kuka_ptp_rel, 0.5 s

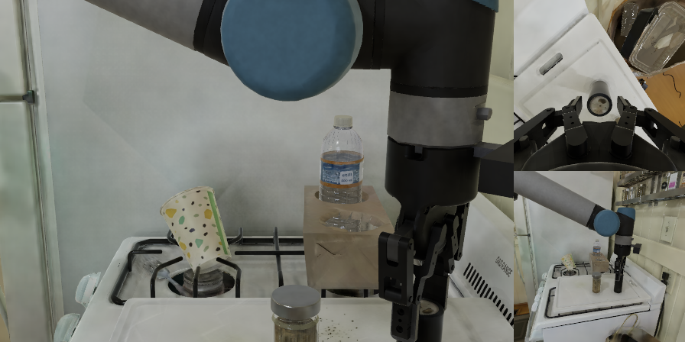R joints -203 -71 94 -113 -90 27, 603 -107 159, 0 0 -100, -77 -64 0, 56. Camera 347 -569 429, 22 94 -27, 97 -23 0

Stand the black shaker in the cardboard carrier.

GRIP(16.2)
